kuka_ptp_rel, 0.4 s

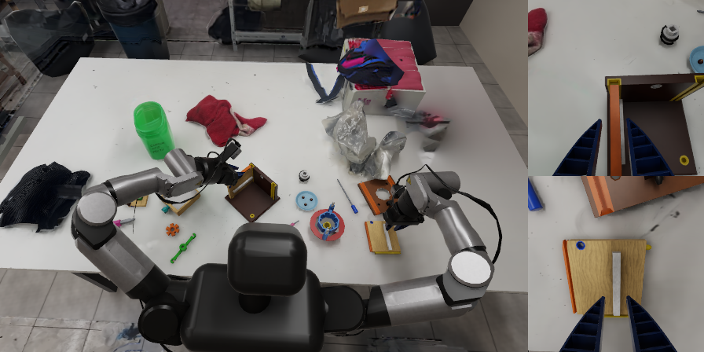R joints -101 -105 96 -91 68 -86 93, 312 -463 70, -1 3 -100, 6 -100 -3, 23. L joints 44 144 56 -111 -66 -25 -98, 485 96 142, 51 -48 -72, -68 -73 1, 26. Camera -130 -32 1051, 55 3 -83, 5 -100 0

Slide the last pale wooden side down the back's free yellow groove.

R: PTP_REL {A1 0.63, A2 0.17, A3 0.90, A4 -0.94, A5 0.48, A6 1.59, A7 0.89}
R: GRIP(24.6)
L: GRIP(27.5)
